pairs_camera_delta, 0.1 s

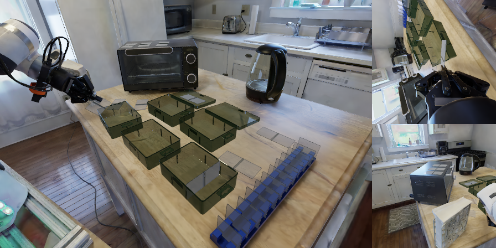R -333 -93 735, 82 47 34, -58 68 45, 2. Camera 384, -4 -84 -54

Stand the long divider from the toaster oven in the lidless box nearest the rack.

position x=+5 y=-4 z=-15 rotation rx=-1.8 ry=+0.0 rz=+1.0 grip=-2
